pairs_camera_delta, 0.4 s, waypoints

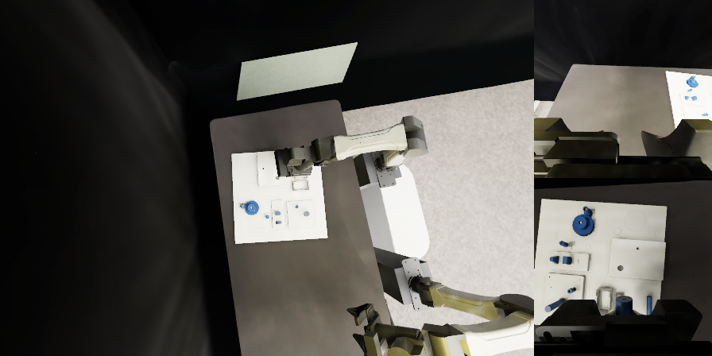R 130 -35 981, -33 23 91, -15 -97 19, 29. L 270 450 769, -72 23 65, -19 -97 14, 73. Camera 1058, -1 -16 -99

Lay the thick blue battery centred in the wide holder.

R: position x=+0 y=+53 z=-5 rotation rx=+1.0 ry=+8.5 rz=+3.3 grip=-29 | L: position x=+0 y=+0 z=+0 rotation rx=+0.0 ry=+0.1 rz=+0.0
